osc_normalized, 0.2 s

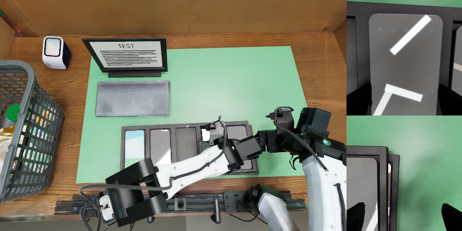R 210 -310 117, 34 1 -94, 4 -100 0, 88. L 192 -123 68, 36 -4 -93, 2 -100 5, 76. Camera 66 32 791, 33 -1 -94, -3 -100 0

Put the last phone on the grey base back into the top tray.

[0.000, 0.000, 0.000, 0.000, 0.000, 0.000, -0.86, -0.012, 0.011, -0.005, 0.014, 0.009, 0.003, -0.35]
